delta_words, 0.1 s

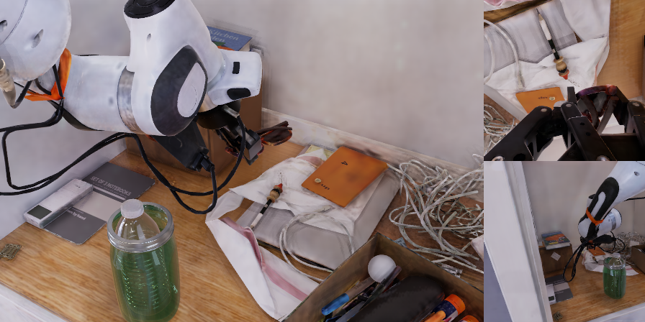R 1 523 793, 32 88 36, -64 -9 77, 39. Camera 666, 0 57 83, 100 0 0

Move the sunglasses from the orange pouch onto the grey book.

R left 86 up 11 near 17 tipnear 1 ccw 6 tipleft 1 close 38
